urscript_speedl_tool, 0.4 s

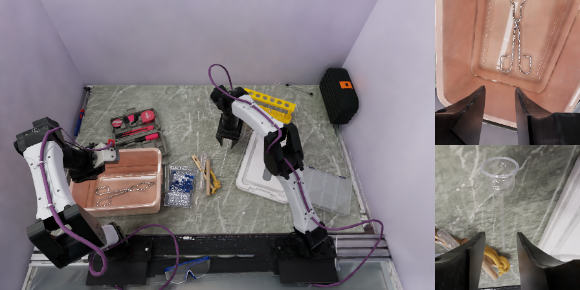R 56 900 553, 2 100 8, 97 0 -24, 36. L -366 768 364, 36 90 23, 28 14 -95, 35. Camera 965, 2 86 52, 100 -2 0

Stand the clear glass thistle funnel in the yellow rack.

speedl(in_tool([-0.003, 0.008, 0.039, 0.00, 0.00, 0.00]), a=5) # right
rq_move(155) # right
speedl(in_tool([0.000, 0.000, 0.000, 0.00, 0.00, 0.00]), a=5) # left
rq_move(156) # left
